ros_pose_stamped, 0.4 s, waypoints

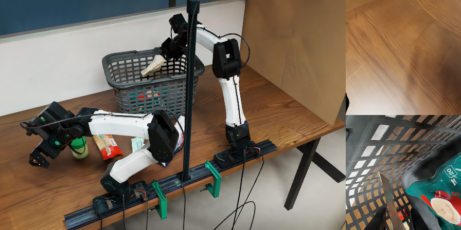R 504 -144 270, 56 35 -75, -57 -50 -66, 21. L 166 460 217, 48 58 -65, 77 -64 0, 109. Camera -694 388 949, 71 -35 -61, -44 -90 0
right_pose: {position: {x: 0.5038, y: -0.1436, z: 0.2702}, orientation: {x: -0.844, y: 0.404, z: -0.190, w: 0.297}}
right_gripper: {position: 0.0206}
left_pose: {position: {x: 0.1656, y: 0.4600, z: 0.2172}, orientation: {x: -0.822, y: -0.387, z: -0.378, w: 0.177}}
left_gripper: {position: 0.1092}

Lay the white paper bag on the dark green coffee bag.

right_pose: {position: {x: 0.5122, y: -0.1445, z: 0.1968}, orientation: {x: -0.852, y: 0.391, z: -0.220, w: 0.269}}
right_gripper: {position: 0.0000}
left_pose: {position: {x: 0.1655, y: 0.4598, z: 0.2169}, orientation: {x: -0.822, y: -0.387, z: -0.378, w: 0.177}}
left_gripper: {position: 0.1095}
